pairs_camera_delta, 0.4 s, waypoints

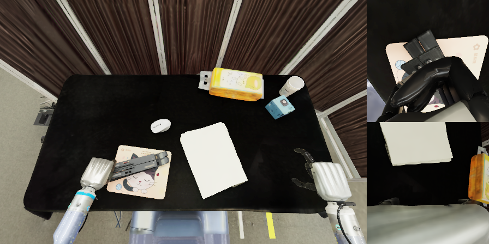R 398 154 547, -43 -10 90, -3 -99 -13, 98, tips -23 70 138, -32 153 140, -31 78 86, -48 80 77, -59 82 57. L -301 211 656, 19 35 92, 20 -93 31, 0, tips 3 101 102, 27 110 135, 27 84 83, 38 88 64, 54 84 55. Camera 749, 0 -37 -93

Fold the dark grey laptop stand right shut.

L: position x=-5 y=+12 z=+23 rotation rx=-0.6 ry=-2.0 rz=-4.2 thumb thumb_x=+0 thumb_y=+0 thumb_z=+0 index index_x=+0 index_y=+0 index_z=+0
